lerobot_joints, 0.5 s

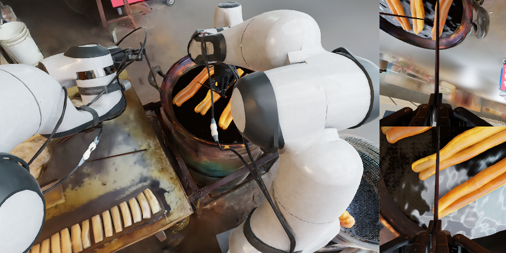R joints 4 12 -14 -115 1 121 -20, 549 -352 236, -12 -2 -99, 15 -99 0, 7. L joints 4 11 -28 -112 -96 157 -84, 677 -75 418, 56 -71 -42, 67 69 -27, 7. Camera -7 -26 965, 51 -17 -84, -32 -95 0
{"right_j1.pos": 3.8, "right_j2.pos": 12.5, "right_j3.pos": -14.1, "right_j4.pos": -115.4, "right_j5.pos": 1.3, "right_j6.pos": 120.5, "right_j7.pos": -19.8, "right_grip.pos": 8, "left_j1.pos": 3.6, "left_j2.pos": 10.8, "left_j3.pos": -27.9, "left_j4.pos": -112.1, "left_j5.pos": -95.9, "left_j6.pos": 156.7, "left_j7.pos": -84.0, "left_grip.pos": 8}

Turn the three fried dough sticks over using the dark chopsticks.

{"right_j1.pos": 3.8, "right_j2.pos": 12.5, "right_j3.pos": -14.1, "right_j4.pos": -115.4, "right_j5.pos": 1.3, "right_j6.pos": 120.5, "right_j7.pos": -19.8, "right_grip.pos": 0, "left_j1.pos": 7.1, "left_j2.pos": -13.1, "left_j3.pos": -28.8, "left_j4.pos": -136.4, "left_j5.pos": -44.8, "left_j6.pos": 151.1, "left_j7.pos": -107.7, "left_grip.pos": 0}
